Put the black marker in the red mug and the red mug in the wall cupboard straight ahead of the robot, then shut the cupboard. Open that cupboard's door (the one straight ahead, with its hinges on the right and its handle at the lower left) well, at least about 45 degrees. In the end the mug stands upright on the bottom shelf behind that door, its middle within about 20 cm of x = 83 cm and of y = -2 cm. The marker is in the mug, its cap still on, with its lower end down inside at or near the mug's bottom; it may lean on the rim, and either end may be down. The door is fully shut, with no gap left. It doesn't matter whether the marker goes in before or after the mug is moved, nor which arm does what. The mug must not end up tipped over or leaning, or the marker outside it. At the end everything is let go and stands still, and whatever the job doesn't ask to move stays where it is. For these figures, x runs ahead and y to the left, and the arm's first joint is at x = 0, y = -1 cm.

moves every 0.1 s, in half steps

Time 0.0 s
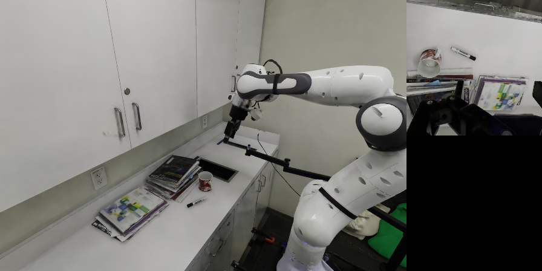C525 R530615459472596494457482411088e615550363

R492516499501494496460
R486532500503488491460
R464576502509472478460
R446614506513460468466
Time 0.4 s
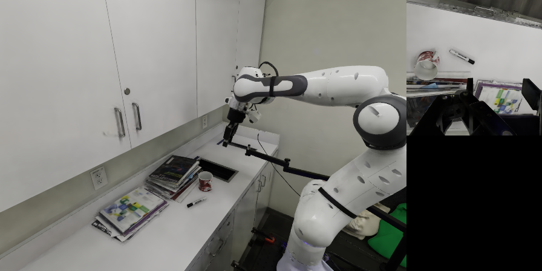C525 R529618458475597493461483410065e614550364

R431648511517448457476
R421666514519442452486
R418672517518438450500
R416672521518438450500
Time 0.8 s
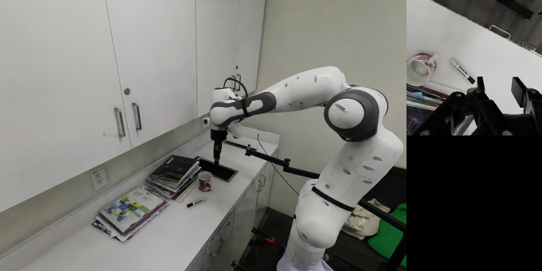C525 R517644457501600498487499401041e597547374

R414668522518438450500
R413664524519438452500
R403656528517438453500
R395652529517440455500
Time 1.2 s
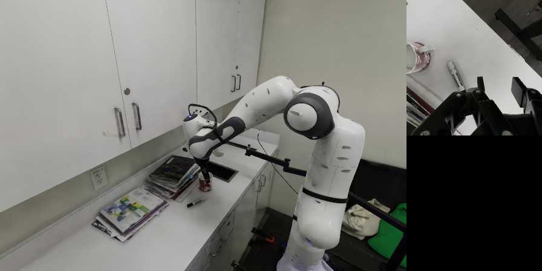C525 R506669457524596511518506402041e573550383

R385650530515442455500
R379650529515444457500
R373644528516448459500
R369640529516450461500
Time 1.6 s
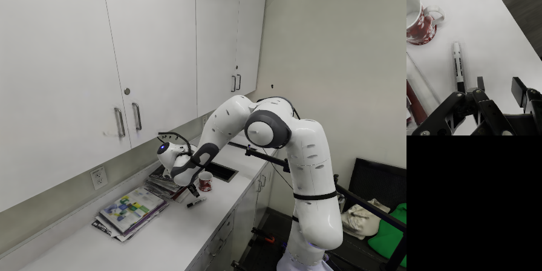C525 R493688457538589524543506410041e551560389

R379620529513456466500
R393600527511464470500
R419568527508474476500
R439540526507482483500
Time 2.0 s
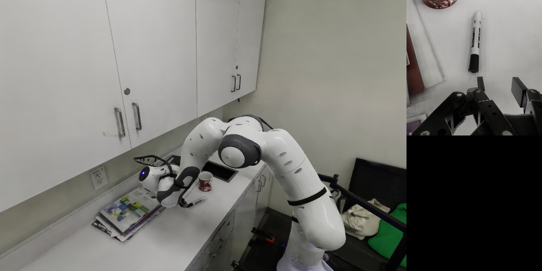C525 R477707458545581537561503421041e531577390

R461514524506488489500
R477496520505494493500
R486488516503496495500
R492486511
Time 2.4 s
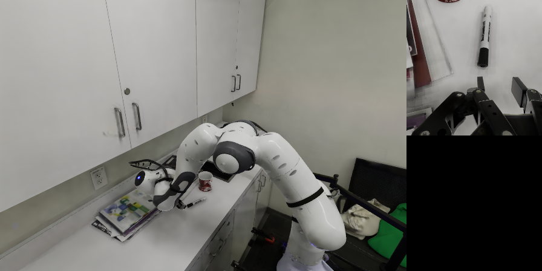C525 R474710459545580540563502423041e528582391

R494486511
R495488509
R495492507
R497496505
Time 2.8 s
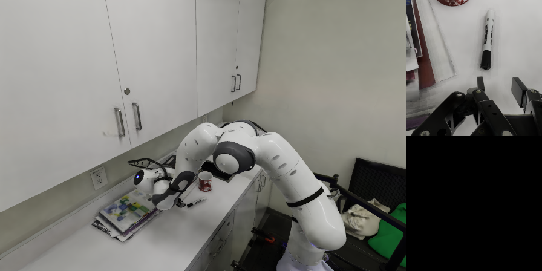C525 R473708460546579541564502423041e528582391

hold
hold
hold
hold
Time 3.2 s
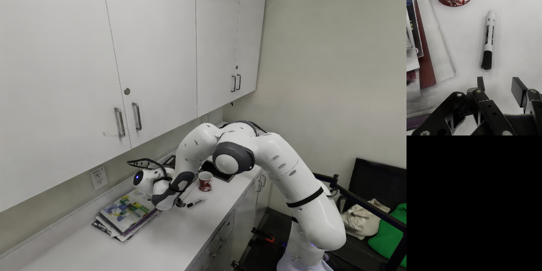C525 R473708461546579541564502424041e527582391

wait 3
R509512509
R519524519498498502500
R538548538499494504500
R555568554497490509500
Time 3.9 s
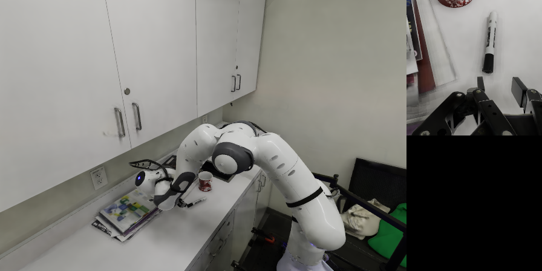C525 R475711464546578542565502424041e527583392

R560576557497490509500
R559572551497490509500
R542552536497492509500
R528534522497494509500
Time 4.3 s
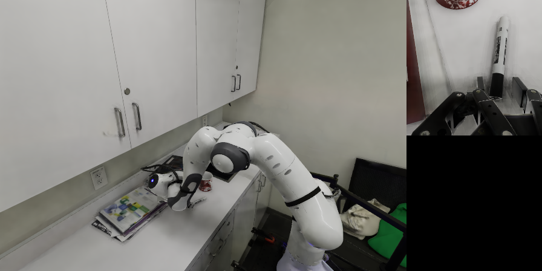C525 R483721472543579543568503427041e527586397

R513518508497496507500
R506506501499496506500
R502502498499496506500
R502502498499498506500
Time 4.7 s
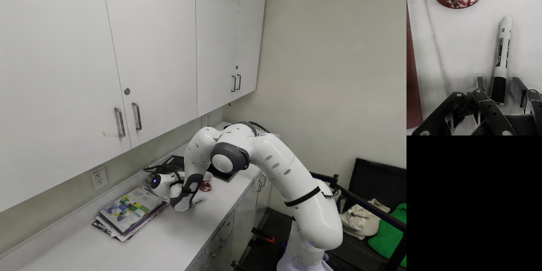C525 R484722473542580543569503427041e528586398

R504502497
R506502497
R506500497
R505498495
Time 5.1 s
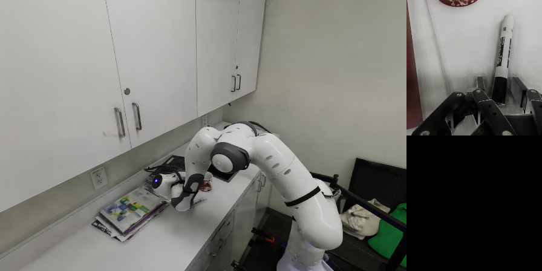C525 R484723473540581543569504428041e528586398

R505496495
R505496493
R503496493
R499496496
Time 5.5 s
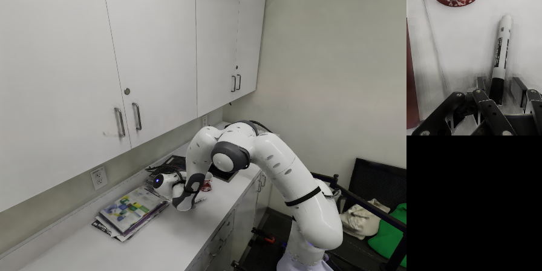C525 R485723472540581543569504428041e528585398

R498496498
R498496500
hold
hold
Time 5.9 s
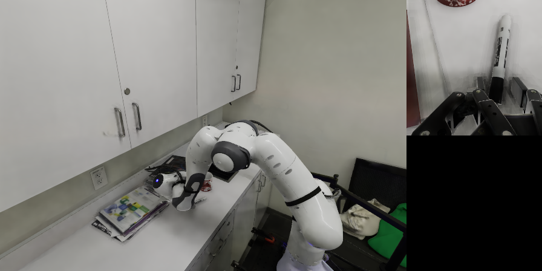C525 R485722472539581543569504428041e528585397

hold
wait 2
R500500500500500498460
R500500500500500498460
R500500500500500498461
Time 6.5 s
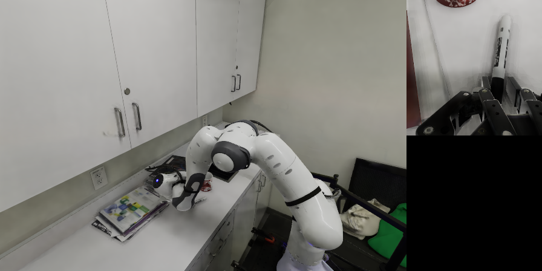C525 R485722472539581543569505428028e528585397

R500500500500500498471
R500500500500500498481
R500500500500500498482
R500500500500500498482
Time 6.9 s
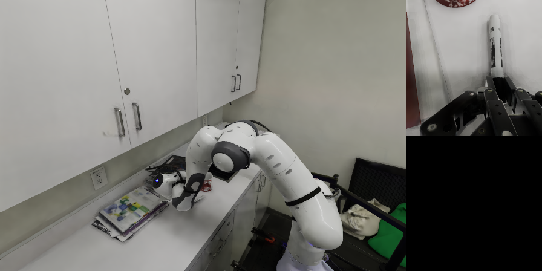C525 R485722472540581543569505428018e528585397

hold
hold
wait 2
R499486504501504506490
R501472506500510512490
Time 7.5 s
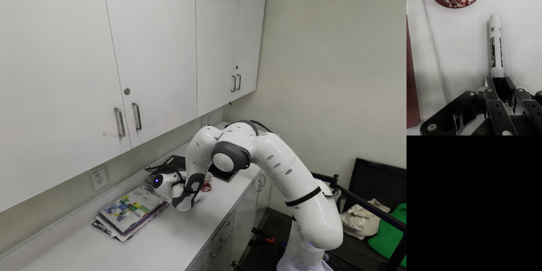C525 R485722472540581543569504428018e528585397

R506430511502524528490
R512392514505536542490
R521358517505546554490
R528338514504552562490
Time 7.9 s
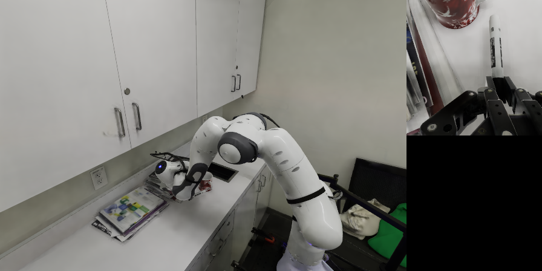C525 R484711476535585540557515419018e534577397

R534340513504556566490
R536348512505556568490
R539370516505556570490
R540390522507556568490
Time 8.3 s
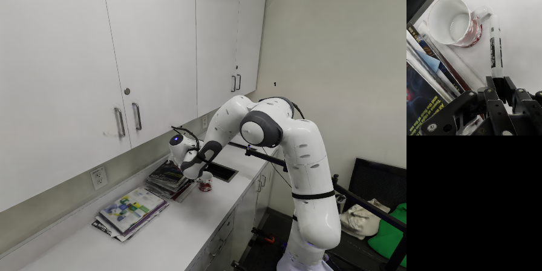C525 R488685482515592536520533408018e552561394

R542414532507556568490
R541430540507558568490
R540448550507558568490
R542460558507558568490
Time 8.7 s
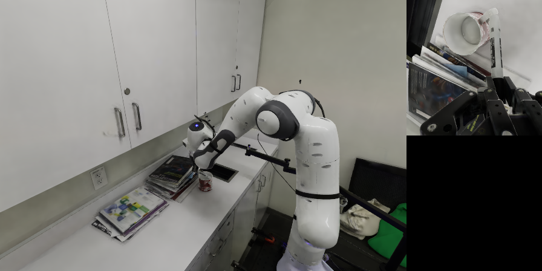C525 R493674490495592538481537409018e564555392

R543468564507556568490
R541472568506556566490
R541474568508556564490
R539472569508554562490
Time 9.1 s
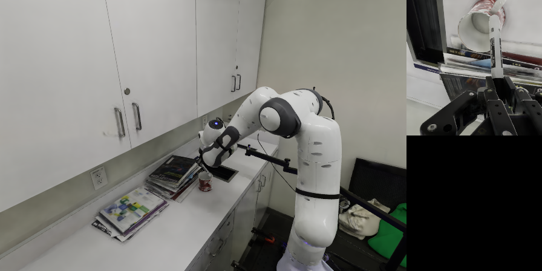C525 R499669502478587545446527421018e568554394

R531476558508548553490
R527480552507540545490
R520488539507530533490
R513494530506522525490
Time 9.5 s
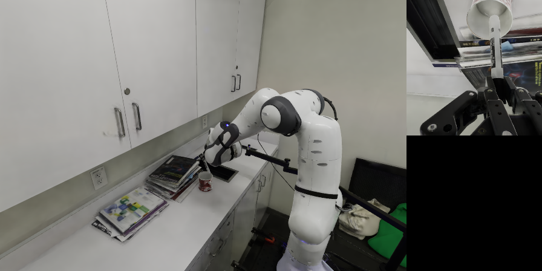C525 R503666508470581551428516433018e570555397

R507500519504514515490
R504502512504508510490
R501502508503504508490
R501502506503502506490
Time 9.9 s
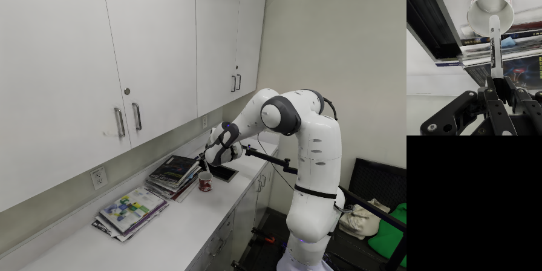C525 R503666510469579553424512436018e570555398

R503502508505502505490
R505502507505502503490
R503504506
R500504502
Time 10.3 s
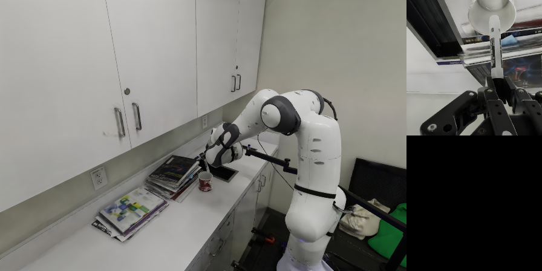C525 R503666510468578554423512437018e570555399

hold
hold
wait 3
R493504509
R487510520
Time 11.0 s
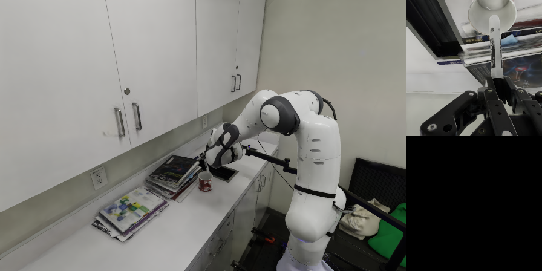C525 R503666511468578554423512437018e570556400

R479530534
R471546547
R476576542
R485598533
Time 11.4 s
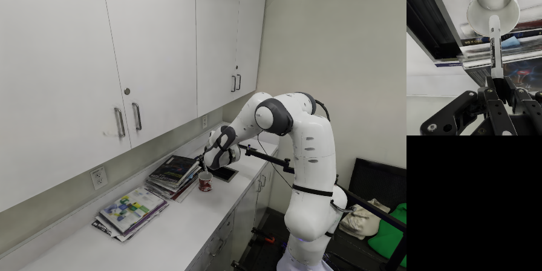C525 R501673514468578554423512437018e567559405

R491612522
R496616515
R496600515
R496586513
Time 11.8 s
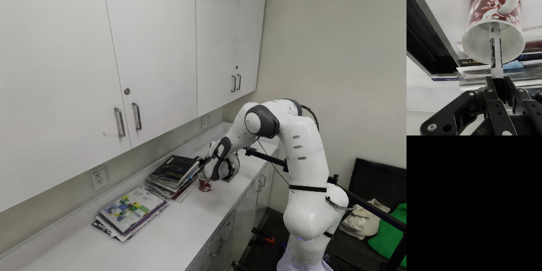C525 R502688514468578554423512437018e562566413

R494558515
R492540515
R492518513
R490506514
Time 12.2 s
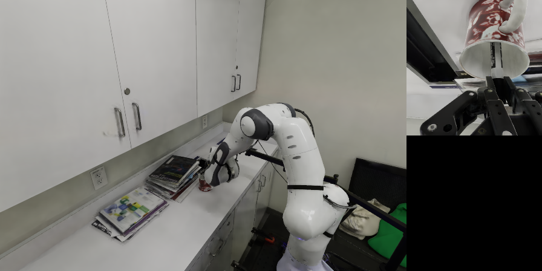C525 R502696514468578554423512438018e560571418

R492500511
R491498509
R493498509
R493500509
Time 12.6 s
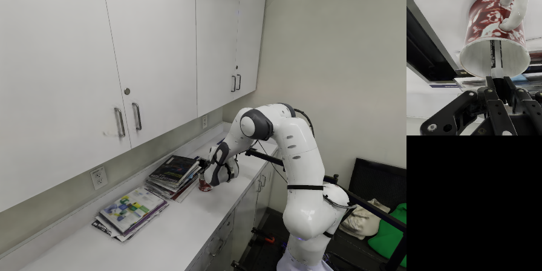C525 R502696515468578554423512438018e559571418

R495500507
R497502505
hold
hold
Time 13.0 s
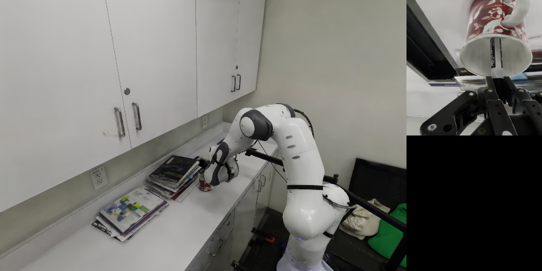C525 R501696516468577555423512437018e559572418

hold
hold
hold
R502500498498500500522
R502500500498500500522
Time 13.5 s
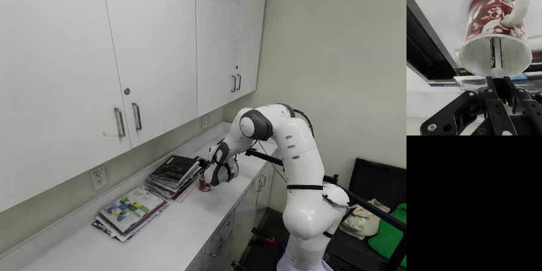C525 R501696516468577554423512437022e559572419

R502500500500500500522
R502500500500500500514
hold
hold
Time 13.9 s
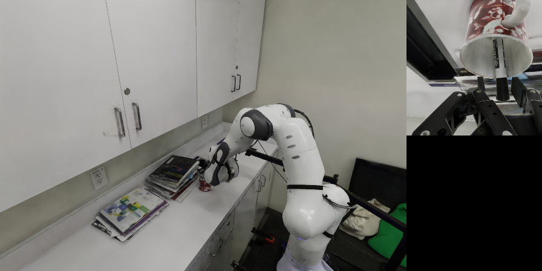C525 R501696516467577554423512437040e560572419

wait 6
R505484491
R510468484
R516424463
R525384441
R516352410503498504500
